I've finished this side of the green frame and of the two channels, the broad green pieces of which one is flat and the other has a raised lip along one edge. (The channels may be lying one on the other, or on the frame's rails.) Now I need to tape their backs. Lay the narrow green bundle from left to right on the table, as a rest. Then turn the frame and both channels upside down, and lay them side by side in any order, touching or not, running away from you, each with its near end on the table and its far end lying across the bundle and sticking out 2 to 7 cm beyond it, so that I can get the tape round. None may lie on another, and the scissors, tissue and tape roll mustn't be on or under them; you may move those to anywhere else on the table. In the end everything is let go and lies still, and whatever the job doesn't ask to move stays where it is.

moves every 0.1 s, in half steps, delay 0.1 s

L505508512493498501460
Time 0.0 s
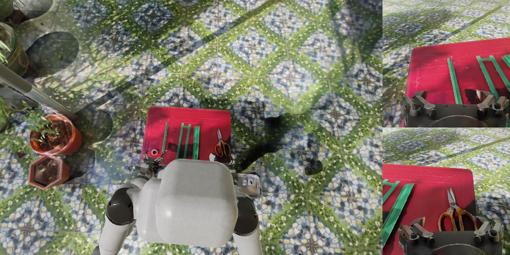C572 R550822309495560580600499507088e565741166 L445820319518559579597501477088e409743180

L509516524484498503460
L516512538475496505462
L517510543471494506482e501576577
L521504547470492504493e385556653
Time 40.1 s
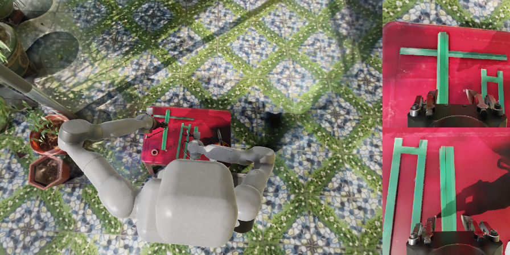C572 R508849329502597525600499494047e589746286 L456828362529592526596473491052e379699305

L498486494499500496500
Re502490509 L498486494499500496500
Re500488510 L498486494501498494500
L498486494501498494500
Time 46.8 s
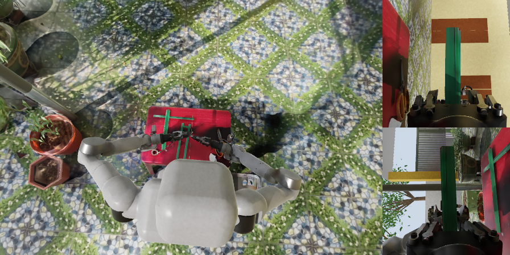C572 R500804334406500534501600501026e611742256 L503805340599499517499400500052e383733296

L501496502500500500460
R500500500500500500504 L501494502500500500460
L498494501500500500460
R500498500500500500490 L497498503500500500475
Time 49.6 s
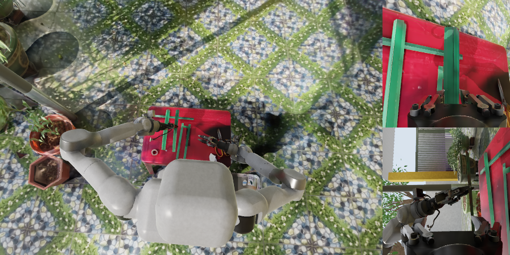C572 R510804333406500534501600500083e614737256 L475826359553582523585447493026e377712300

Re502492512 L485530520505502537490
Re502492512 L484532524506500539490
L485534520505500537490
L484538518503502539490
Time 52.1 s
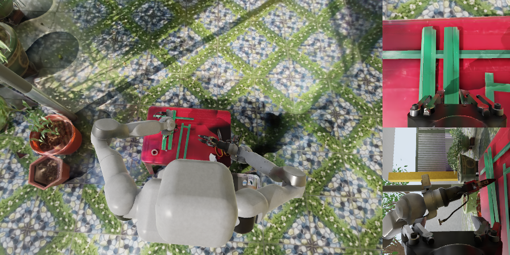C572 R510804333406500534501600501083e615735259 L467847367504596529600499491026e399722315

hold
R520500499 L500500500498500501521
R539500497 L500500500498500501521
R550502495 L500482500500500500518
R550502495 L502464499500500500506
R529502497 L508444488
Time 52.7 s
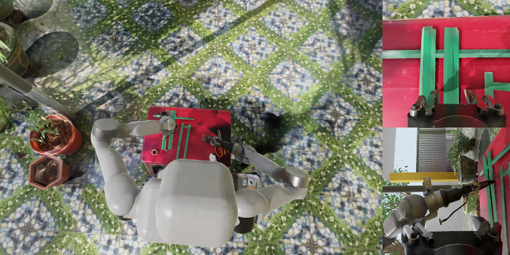C572 R517803332406500534500600501083e616734258 L467846366503596528600499491045e399722315

R510504500 L521432478
R496502498 L532446458499504498500
R496500498 L541462446
R496500498 L537474444497504500500e496514493
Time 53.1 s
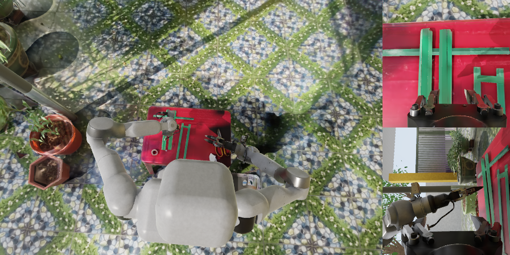C572 R520804332406501534501600501083e617733257 L471836360503596528599500490046e396718315

R496500498 L538482442e499522493
R496500498 L540492438499504498500
L540496436
L526498460
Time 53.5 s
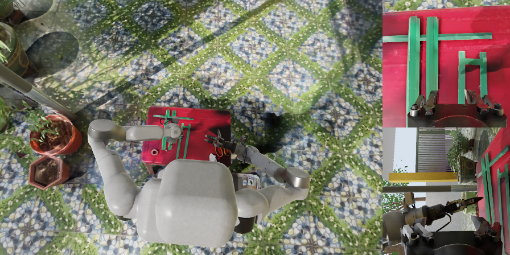C572 R520804332406500534501600501083e617733257 L478833349504596527599499488046e397721314

Re500492513 L520500465497504500500
Re500492513 L518500465
L522500461
L517502468498504501500
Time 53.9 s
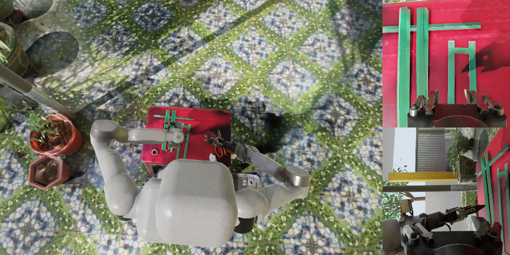C572 R520804332406501534501600501083e617732258 L482833342505596527599499487046e399723315

L511502478
L510500481e503514495
L507500484e502514496
L513500484
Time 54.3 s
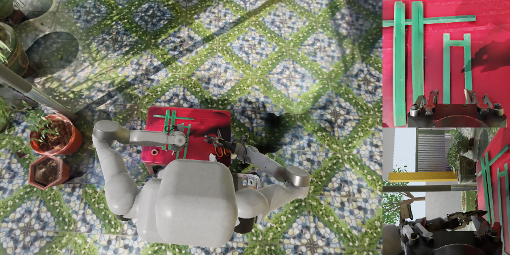C572 R520804332406501534501600500083e617732259 L484833338504596526599500485046e400725315

L511498488
L510498487
L510498487497502500500
L506498492
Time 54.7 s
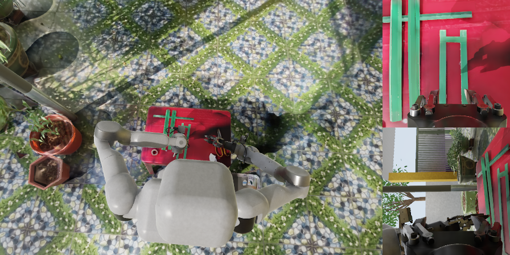C572 R520804332406501534501600501083e617732259 L486833335504597526599499485046e401726314

Re499494508 L503498497
Re499494508
hold
hold
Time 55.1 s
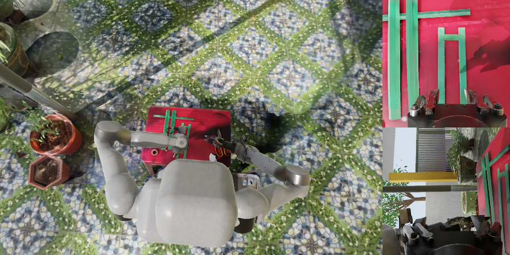C572 R520804332406500534501600501083e617731260 L486833334505597525599499485046e401726314

hold
hold
hold
hold
hold
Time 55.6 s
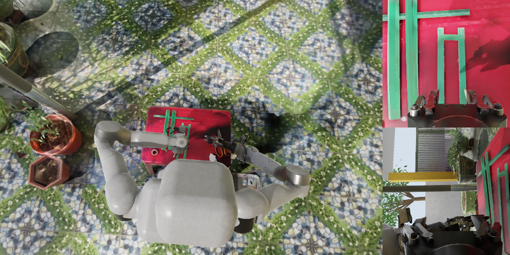C572 R520804332406501534501600500083e617731260 L486833334505597525599499485046e401726314

hold
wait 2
L501514504502500499531
L502528506502500499531
L501542504500500500522
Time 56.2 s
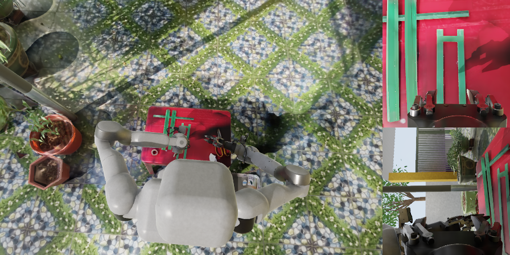C572 R520804332406501534501600501083e617731260 L487834335505597526599499484063e402727314

L498546501498500501505
L497542503
L497526500
L497522497
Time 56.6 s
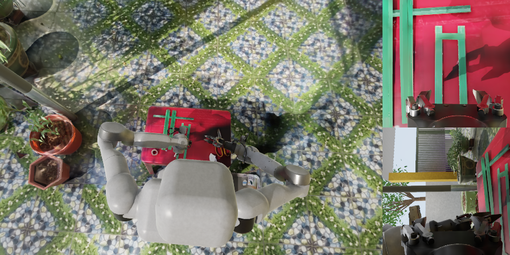C572 R520804332406500534501600501083e617731260 L487841337505597525599499485076e404730314

L497522497
L496524495
L497520497e501518492
L499518496e501518492
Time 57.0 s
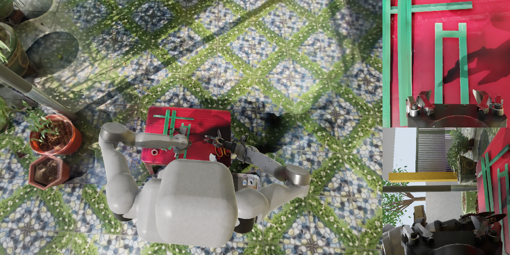C572 R520804332406500534501600501083e617731260 L487844337505597525599499484076e405731314

L499518496
L499518498
L499514498
L499508498
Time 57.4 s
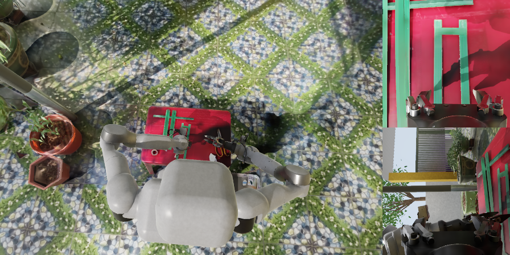C572 R520804332406500534501600501083e617731260 L487847337505597525599499484076e405733313

L497506497
L499504496
L499504496
L497504497
L499504498
hold
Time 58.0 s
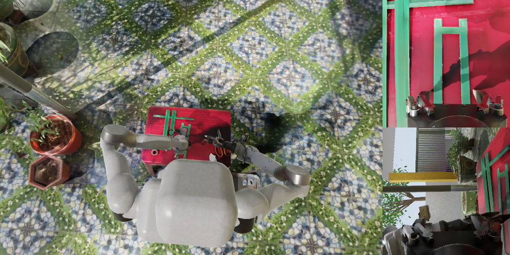C572 R520804332406500534501600501083e617731260 L487848336505597525599499484076e405734313

hold
hold
hold
L500500500500500500482
L500500500500500500482
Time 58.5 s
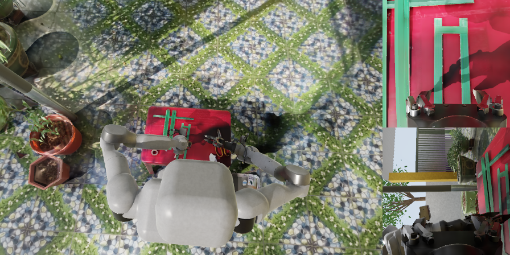C572 R520804332406500534501600501083e617731260 L487848336505597525599499484074e405734313

L500500500501500502487
L494502499501500502493
L494502499500500500493
L496502498498500501493
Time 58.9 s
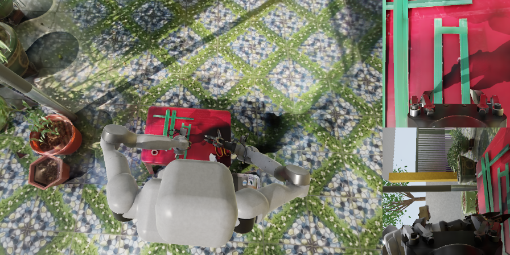C572 R520804332406500534501600501083e617731260 L488848336505597526599499484066e405734313

hold
hold
hold
hold
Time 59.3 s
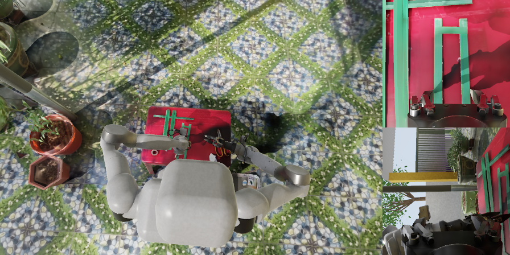C572 R520804332406500534501600501083e617731260 L488848336505597526599499484066e405734313

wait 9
L497486500
L497472500
L504462502501500492490
L509458505499500483490
L507458505497498471490
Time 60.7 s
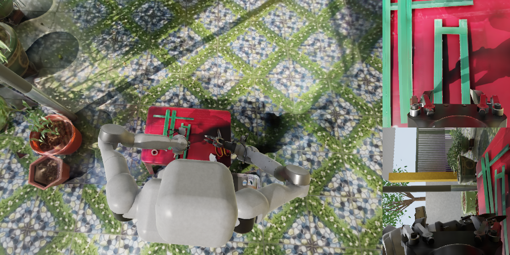C572 R520804332406500534501600501083e617731260 L486844335507597524599497484066e401731312

L509456505496498464490
L505458503497498461490
L508458504497498461490e424484443
L505460503495498463490e433488441
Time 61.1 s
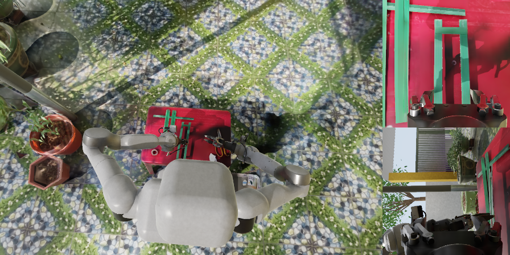C572 R520804332406500534501600501083e617731260 L487837336530593521595472486066e388726305

L507460502495498463490
L505460503497498461490
L503460503498498463490
L501462504496498464490
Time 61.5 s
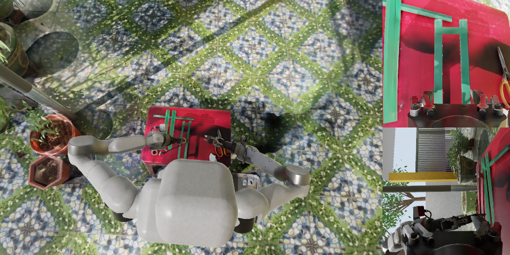C572 R520804332406500534501600501083e617731260 L489830335554582518584447488066e376723294

Re500494510 L502462506496498464490
R492500509500504500500e497496513 L502464506496496464490
R484500518500506500500 L501466504496496464490
R475500520500508500500 L501466504495498463490e485510466
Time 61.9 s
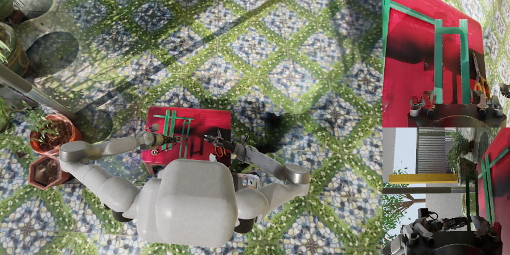C572 R519804333407500536501600501083e617731261 L490823335574565517567426492066e370721287

R474500522500512500500 L499466506496498464490e489516471
R470498517500512500500 L499466508498496463490
R468500511500512500500 L501464504498498463490
R468498511501512502500 L503468503496498464490
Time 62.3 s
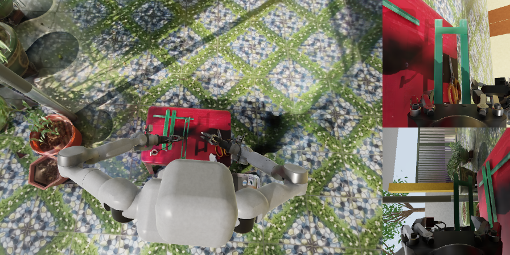C572 R514804338410501543501600501083e616732261 L491816335589543516545411495066e369724282

R468500508498512501500 L508466504496498464490
R467500507498514501500 L513468503495498463490
R467500504498514501500e493520485 L514468504497498461490
R463500499498508501500 L518474503498498466490
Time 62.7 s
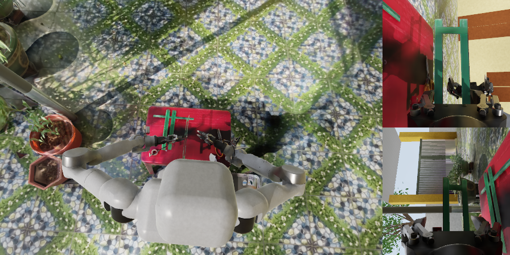C572 R507804340414500552501600501083e614735261 L493809335597519516519402498066e371729282

R470498501 L520482502498498473490
R478498502500502500500 L517486502499498480490
R486502501 L515490503501500489490
R484502500 L514492504
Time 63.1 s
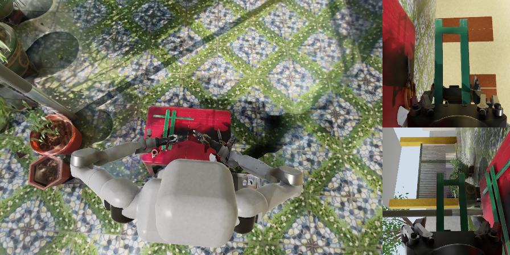C572 R502804341416500554501600501083e613738260 L496806334599503517503400500066e375736283

R486502501 L515490503502500496490
R486502501 L515490503e506512495
R486502501 L515490503499500496490
R487502500 L513490503
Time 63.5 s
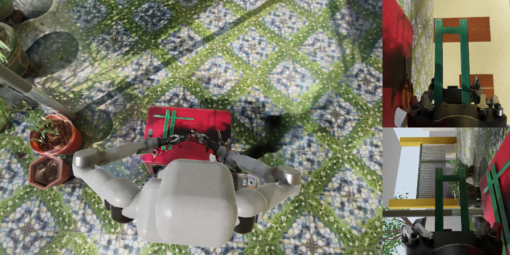C572 R499804341416500554501600501083e612739261 L498806334599501517501400500066e376738283

R494502499 L508492504
L504492505
L504492505
L503494503
L503492503
L504494502
